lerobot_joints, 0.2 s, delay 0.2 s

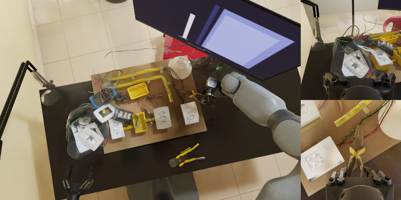R joints 55 56 -145 79 90 -11 -38, 494 -341 52, 0 20 -98, 85 -52 -10, 44. L joints 116 -69 -72 -136 -24 32 31, 306 329 174, 80 -23 -56, -28 -96 0, 89. Camera 414 -28 1111, 13 -4 -99, -25 -97 0
{"right_j1.pos": 54.7, "right_j2.pos": 56.0, "right_j3.pos": -144.6, "right_j4.pos": 79.3, "right_j5.pos": 89.6, "right_j6.pos": -11.1, "right_j7.pos": -38.0, "right_grip.pos": 49, "left_j1.pos": 115.5, "left_j2.pos": -68.7, "left_j3.pos": -71.7, "left_j4.pos": -135.7, "left_j5.pos": -24.2, "left_j6.pos": 32.1, "left_j7.pos": 31.5, "left_grip.pos": 100}

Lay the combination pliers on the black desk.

{"right_j1.pos": 58.0, "right_j2.pos": 55.9, "right_j3.pos": -145.5, "right_j4.pos": 80.7, "right_j5.pos": 89.3, "right_j6.pos": -11.9, "right_j7.pos": -39.0, "right_grip.pos": 0, "left_j1.pos": 115.5, "left_j2.pos": -68.7, "left_j3.pos": -71.7, "left_j4.pos": -135.7, "left_j5.pos": -24.2, "left_j6.pos": 32.1, "left_j7.pos": 31.5, "left_grip.pos": 100}
